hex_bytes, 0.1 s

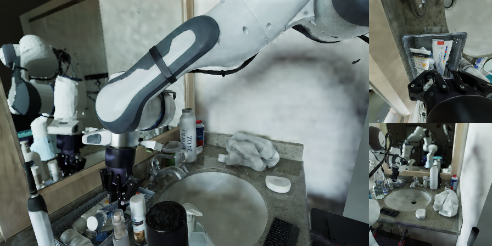R -190 332 406, -12 98 -16, 85 2 -53, 31. Camera 397, -1 26 97, 100 3 0

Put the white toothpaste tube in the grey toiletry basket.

80480280D7FA7F77FFF28
